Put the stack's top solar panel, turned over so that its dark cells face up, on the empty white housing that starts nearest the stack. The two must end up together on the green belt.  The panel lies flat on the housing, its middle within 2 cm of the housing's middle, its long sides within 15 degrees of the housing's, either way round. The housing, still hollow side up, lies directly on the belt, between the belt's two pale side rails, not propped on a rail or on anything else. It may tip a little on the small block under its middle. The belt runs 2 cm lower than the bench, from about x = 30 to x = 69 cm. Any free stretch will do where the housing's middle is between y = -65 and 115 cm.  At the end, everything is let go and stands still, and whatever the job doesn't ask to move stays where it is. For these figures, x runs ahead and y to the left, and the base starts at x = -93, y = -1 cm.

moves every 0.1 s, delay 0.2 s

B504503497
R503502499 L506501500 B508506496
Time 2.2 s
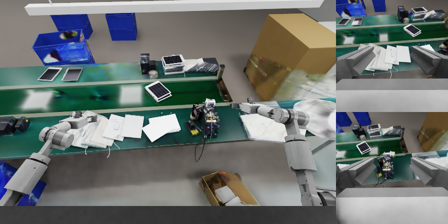C550 R610680415500565576600502498075e615638274 L381694402501566575600501498075e378640260 E500550

R504502499 L506501500 B512509494
R502501500 L504501500 B515511493
L504500500 B516512493
L504500500 B516512492
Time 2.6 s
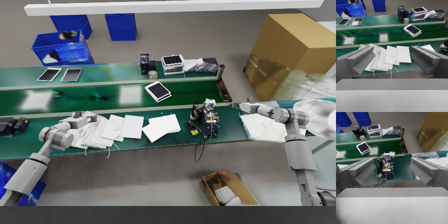C550 R610680415500565576600502498075e615638274 L381694402501566575600501498075e378640259 E500550

L502501500 B516512492
B516512492
B516512492
B516512492
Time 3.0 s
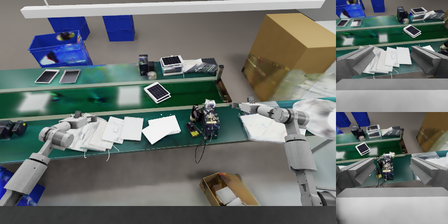C550 R610680415500565576600502498075e615638274 L381694402501566575600501498075e379640259 E500550

B516512492
B516512492
B516512492
B516512492
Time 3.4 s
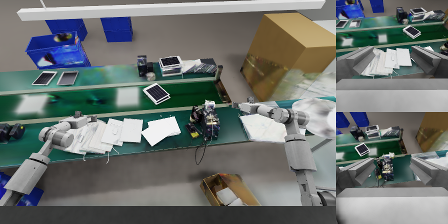C550 R610680415500565576600502498075e615638274 L381694402501566575600501498075e379640259 E500550

B516512492
B517512492
B517512492
B517512492
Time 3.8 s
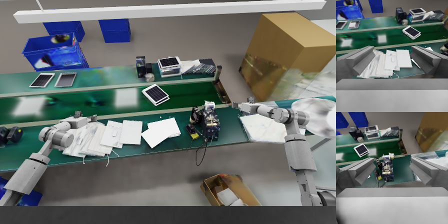C550 R610680415500565576600502498075e615638274 L381694402501566575600501498075e379640259 E500550

B516513492
B516513492
B516513492
B516512492
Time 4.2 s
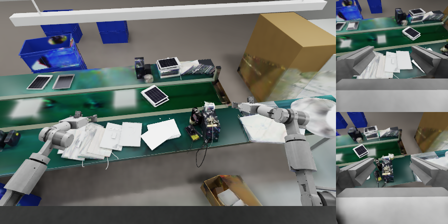C550 R610680415500565576600502498075e615638274 L381694402501566575600501498075e379640259 E500550

B516512492
B516512492
B516512492
B516512492
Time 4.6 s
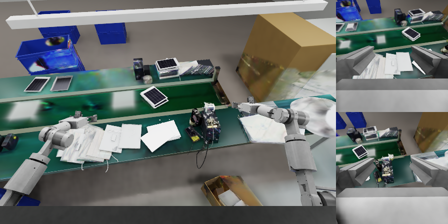C550 R610680415500565576600502498075e615638274 L381694402501566575600501498075e379640259 E500550

B516512492
B516512492
B516512492
B516512492
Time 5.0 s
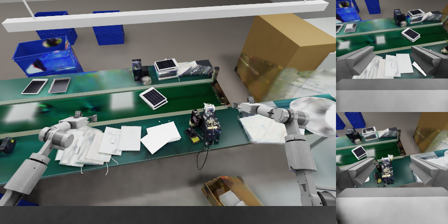C550 R610680415500565576600502498075e615638274 L381694402501566575600501498075e379640259 E500550

B516512492
B516513492
B516513492
B517513492
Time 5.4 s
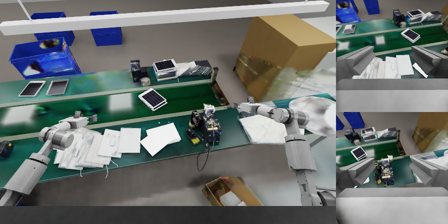C550 R610680415500565576600502498075e615638274 L381694402501566575600501498075e378640259 E500550

B517512492
B517512492
B516512492
B516512492
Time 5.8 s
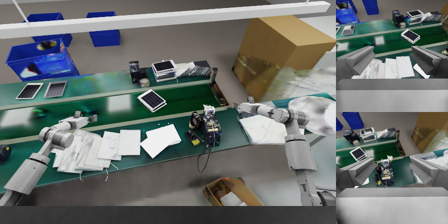C550 R610680415500565576600502498075e615638274 L381694402501566575600501498075e379640259 E500550

B516512492
B516512492
B516512492
B516513492
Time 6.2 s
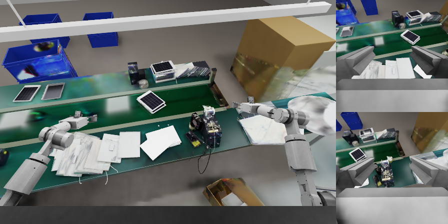C550 R610680415500565576600502498075e615638274 L381694402501566575600501498075e379640259 E500550

B516513492
B516513492
B516512492
B516512492
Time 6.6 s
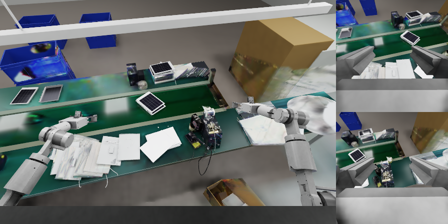C550 R610680415500565576600502498075e615638274 L381694402501566575600501498075e379640259 E500550

B516512492
B516512492
B516512492
B516512492
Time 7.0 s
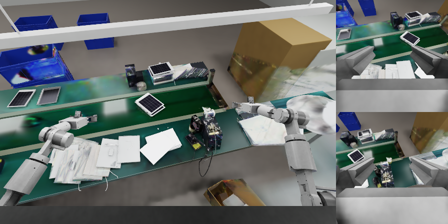C550 R610680415500565576600502498075e615638274 L381694402501566575600501498075e379640259 E500550

B516512492
B516513492
B516513492
B516513492
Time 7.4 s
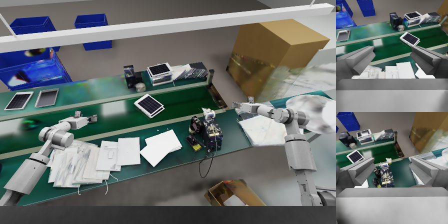C550 R610680415500565576600502498075e615638274 L381694402501566575600501498075e378640259 E500550

B516513492
B516512492
B516512492
B516512492
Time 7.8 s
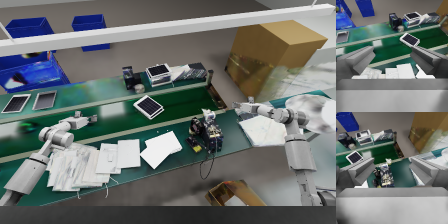C550 R610680415500565576600502498075e615638274 L381694402501566575600501498075e379640259 E500550

B516512492
B516512492
B516512492
B516513492
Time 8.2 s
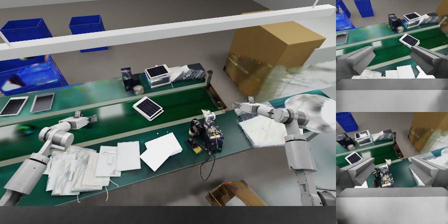C550 R610680415500565576600502498075e615638274 L381694402501566575600501498075e379640259 E500550

B516513492
B516513492
B516512492
B516512492
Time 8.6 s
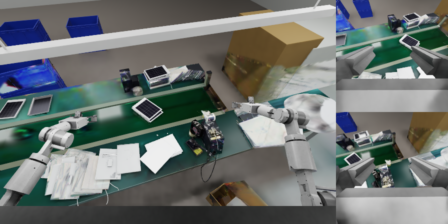C550 R610680415500565576600502498075e615638274 L381694402501566575600501498075e379640259 E500550

B516512492
B516512492
B516513492
B516513492
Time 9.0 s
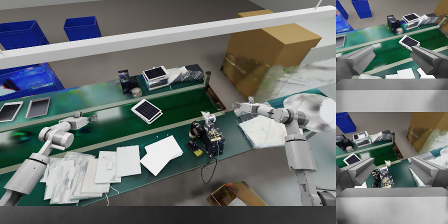C550 R610680415500565576600502498075e615638274 L381694402501566575600501498075e379640259 E500550

B516513492
B516512492
B516512492
B516512492
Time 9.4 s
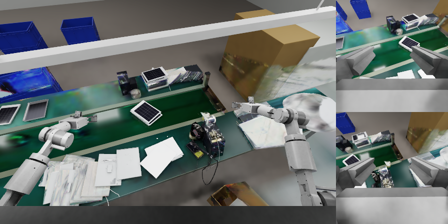C550 R610680415500565576600502498075e615638274 L381694402501566575600501498075e379640259 E500550

B516512492
B516513492
B516513492
B516513492
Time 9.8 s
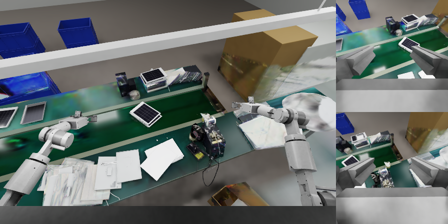C550 R610680415500565576600502498075e615638274 L381694402501566575600501498075e379640259 E500550

B516512492
B516512492
B516512492
B516512492
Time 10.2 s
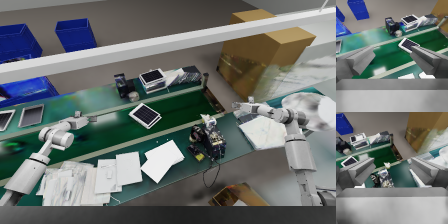C550 R610680415500565576600502498075e615638274 L381694402501566575600501498075e379640259 E500550

B516513492
B516513492
B516513492
B516512492
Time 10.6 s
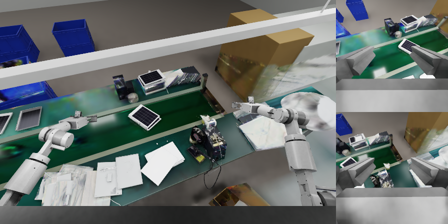C550 R610680415500565576600502498075e615638274 L381694402501566575600501498075e379640259 E500550

B516512492
B516512492
B516512492
B516513492
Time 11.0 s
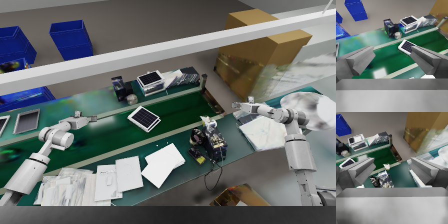C550 R610680415500565576600502498075e615638274 L381694402501566575600501498075e378640259 E500550

B516513492
B516513492
B516513492
B516512492
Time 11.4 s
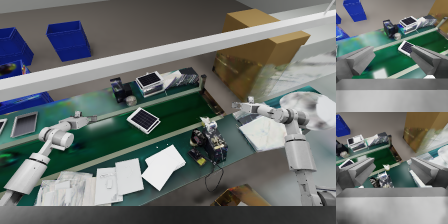C550 R610680415500565576600502498075e615638274 L381694402501566575600501498075e379640259 E500550

B516512492
B516512492
B516512492
B512510494
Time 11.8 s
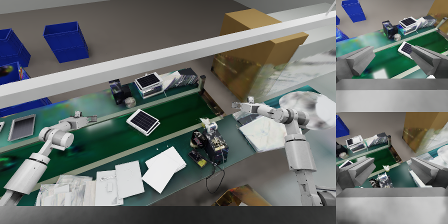C550 R610680415500565576600502498075e615638274 L381694402501566575600501498075e379640259 E500550

B507507496
B504504498
hold
hold
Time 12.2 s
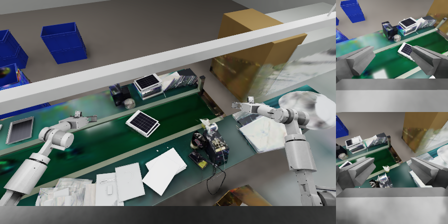C550 R610680415500565576600502498075e615638274 L381694402501566575600501498075e379640259 E500550

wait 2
L501503500e501500501
L501512500498499499500e502500503
L502525498495498498500e504500507
L503535496494497498500e505500509
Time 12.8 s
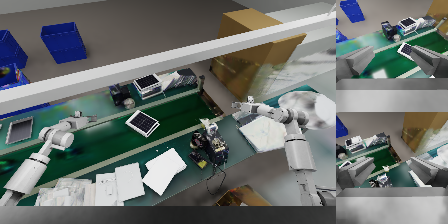C550 R610680415500565576600502498075e615638274 L382696402501567574600500499075e379640260 E500550

L504545493493496498500e507500510
L506554489491496497500e509500513
L509559486489496496500e510500516
L510562481488495496500e510499517
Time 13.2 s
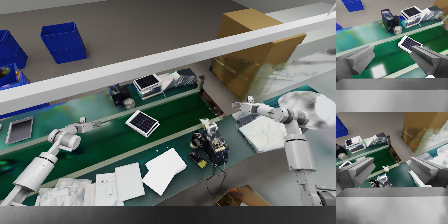C550 R610680415500565576600502498075e615638274 L383716399500575566600496505075e382640264 E500550

L512563476488495497500e511499517
L514563470488495497500e512498517
L515563464487495497500e512498517
L516560460486496497500e512497519
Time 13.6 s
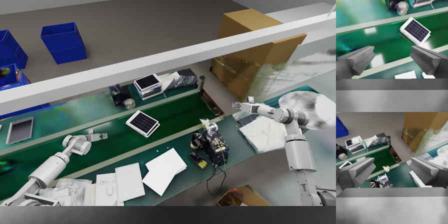C550 R610680415500565576600502498075e615638274 L388744388499586551599492514075e386639271 E500550

L517554457487496497500e512496518
L518548455488496497500e512496516
L518543453488496498500e512496516
L517535456489496498500e510496515
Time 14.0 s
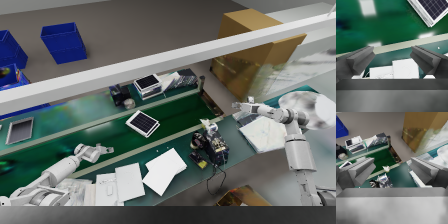C550 R610680415500565576600502498075e615638274 L395768369501594533597491522075e391638279 E500550

L515529457490498498500e509496514
L513522463491498499500e508496512
L510516470493498499500e507496510
L508511480496499499500e505498507
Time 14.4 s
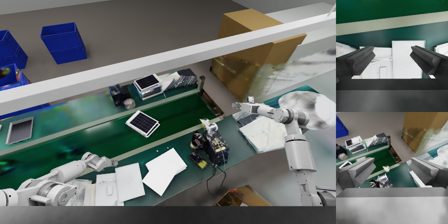C550 R610680415500565576600502498075e615638274 L401782350502598518595493529075e395637284 E500550

L504506488497499500500e503498504
L502502495e501499502
hold
hold
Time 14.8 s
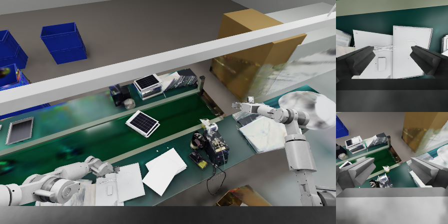C550 R610680415500565576600502498075e615638274 L404785344502599513595494530075e397635288 E500550

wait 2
L500505500492500501486
L500509498486500502486
R501502500 L501507505490500501490
L503507503497500501487e500504520
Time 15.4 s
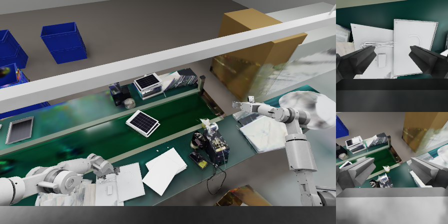C550 R610677415500565576600503498075e615637275 L404783342501600502595498531059e399631295 E500550

R500498499 L504510495500500502488e502507502
R500494499 L505510492500501502491
R500495500 L504510494500501502500
R500495500 L504511493500500503487
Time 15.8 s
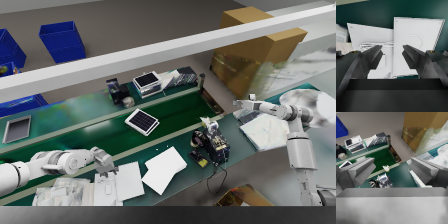C550 R610674415500565576600503498075e615638276 L406782341499600499595501531044e400628302 E500550

R500496500 L503512493500501504487
R500498499 L504513492500501504491
R500498500 L503512494500500503500
R500497500 L502512495499501502491
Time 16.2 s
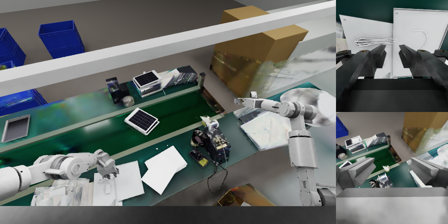C550 R610670414500565576600503498075e615637277 L407783338494600499595506531029e403629300 E500550

R500496500 L502511497500501502491
R500497500 L502511498500500501493
R500496500 L501510497
R500496500 L501509498
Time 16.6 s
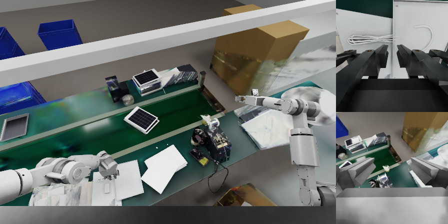C550 R610665415500565576600503498075e615637278 L408783337491600499595508530019e405630298 E500550

R500496500 L501507498500500501500
R500496500 L501507499
R500497499 L500507499e500503507
R500497500 L500507500e499502508
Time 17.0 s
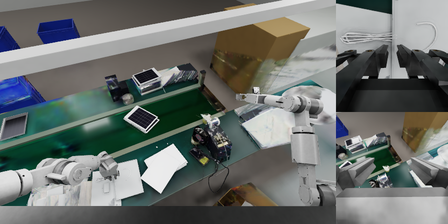C550 R610662415500565576600503498075e615636280 L409783336491600499595509531019e406630298 E500550

R500497500 L502505502
R500498500 L500505501
R500498500 L500505500
L500505500
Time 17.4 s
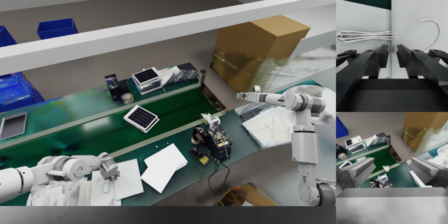C550 R610660415500565576600503498075e615636281 L409783335491600499595509530019e406629299 E500550

L500504500
L500504500
L500504500
L500504500
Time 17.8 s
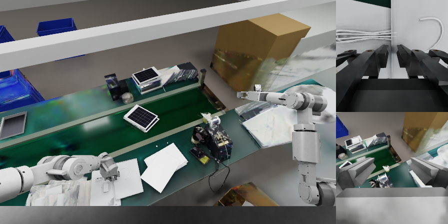C550 R610659415500565576600503498075e615636281 L409783335491600499595509530019e406629300 E500550

L500505500
L500504500
L500504500
L500504500
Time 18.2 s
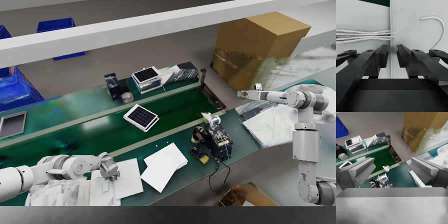C550 R610657415500565576600503498075e615636282 L409783335491600499595509530019e406629300 E500550

L500504500
L500503500
L500502501
hold
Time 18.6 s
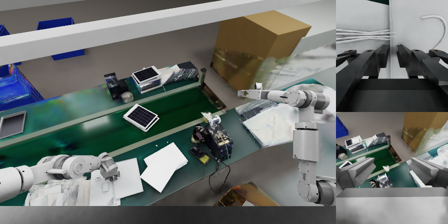C550 R610656415499565576600503498075e615635283 L409783335491600499595509530019e405629300 E500550

hold
hold
hold
hold
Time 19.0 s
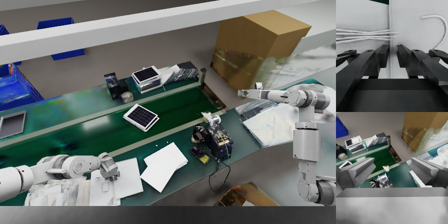C550 R610656415500565576600503498075e615636283 L409783335491600499595509530019e405629300 E500550

L499502500
L498503499
L498503499
L498502499
L499502500
L499503500
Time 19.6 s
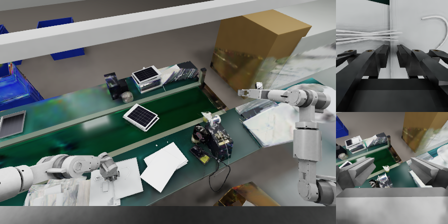C550 R610655415500565576600503498075e616636283 L409784335491600499595509530019e405629300 E500550

L499503500
L500500500
hold
L499499500
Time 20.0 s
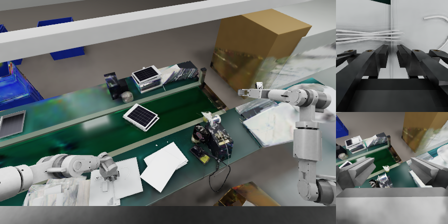C550 R610655415499565576600503498075e616635283 L408783336490600499595509531020e405629300 E500550

L500498500
L501497500
L500498499
hold
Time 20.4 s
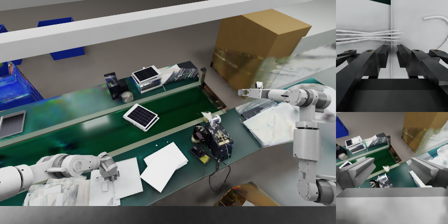C550 R610654415500565576600503498075e616636283 L408783335490600498595510531020e405629301 E500550

Le505487521
Le505487521
L501498506
L499499504
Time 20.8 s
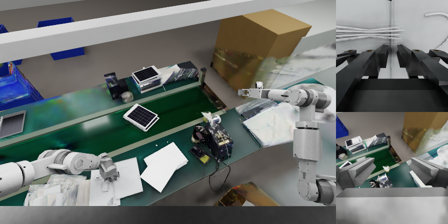C550 R610654415500565576600503498075e615635283 L409783334491600498595509530020e406626304 E500550

L499499504
L499500503
hold
hold
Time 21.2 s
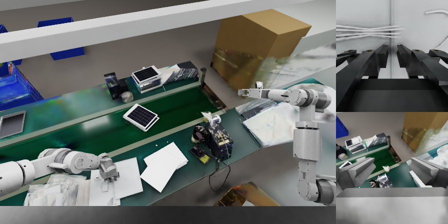C550 R610654415500565576600503498075e616635283 L409783335491600498595509530020e406626305 E500550

hold
hold
hold
hold
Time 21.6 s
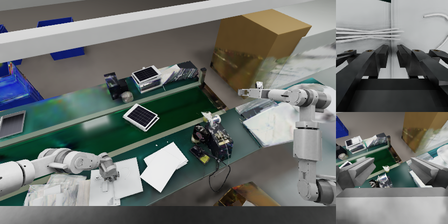C550 R610655415500565576600503498075e616635283 L409783335491600498595509530020e406626305 E500550

L500501499500500500490
L500501500500500500490
L500501500500500500484
L500501500500500500493
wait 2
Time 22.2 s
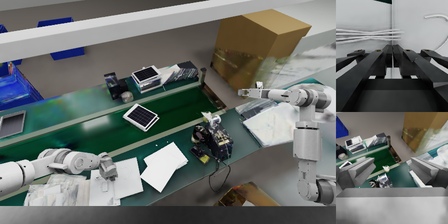C550 R610655415500565576600503498075e616635283 L408783335490600498595510530002e406626305 E500550

hold
L497498500
L493495500499500499499
L492493503499500498499
L490493502499499498499
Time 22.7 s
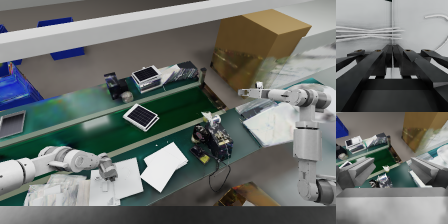C550 R610655415500565576600503498075e616635283 L407782334491600497595509530002e406623309 E500550

L493489506501500495499
L497485507502500492499
L496478516503501492499
L494476521503500493499
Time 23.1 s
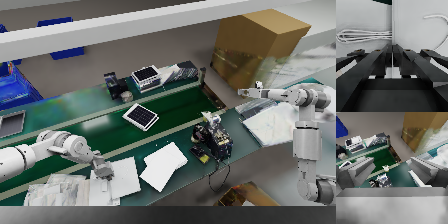C550 R610655415500565576600503498075e616635283 L405778335499600498595502531002e403615319 E500550

L495484519502495495499
L496492514502490498499
L497495510501490499499
L498496509500493499499e493497504
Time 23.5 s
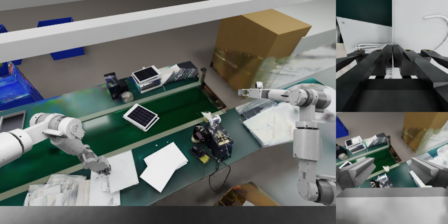C550 R610655415500565576600503498075e616635283 L402771341506600501592494538002e400607328 E500550

L497497508500493499499
L498497506500492500499
L498497506501493500499
L499498506501495500499
